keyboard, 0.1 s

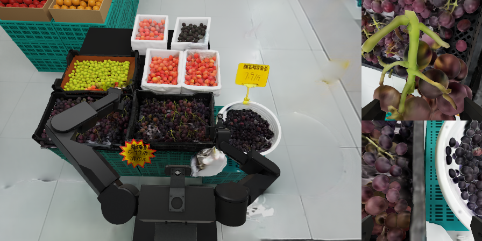R 237 1045 543, 1 83 56, 100 1 -2, 99. L -367 949 601, -32 95 -7, 95 32 2, 70. Camera 1181, 2 86 51, 100 -2 0

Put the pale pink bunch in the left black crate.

L> a9 w1 x3
